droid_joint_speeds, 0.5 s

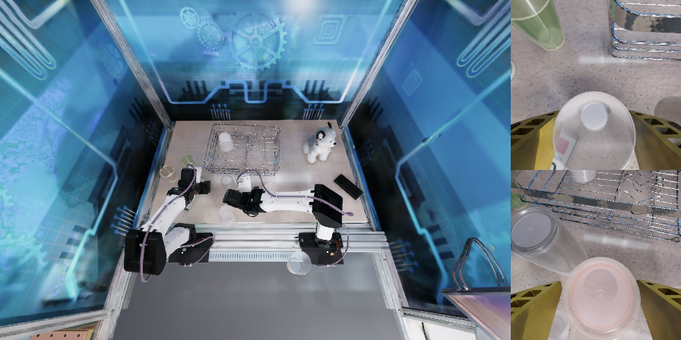R joints 75 101 71 -34 38 55, 203 56 117, 67 17 -72, 21 -98 -3, 81. L joints -7 58 27 -23 -3 -6, 262 286 68, 58 0 -82, 0 -100 0, 71. Camera -170 -1 953, 51 0 -86, 0 -100 0

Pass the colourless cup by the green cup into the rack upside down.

[0.01, -0.01, 0.02, -0.04, 0.00, 0.01, 0.12, 0.00, -0.01, 0.03, -0.03, -0.01, 0.00, 0.67]
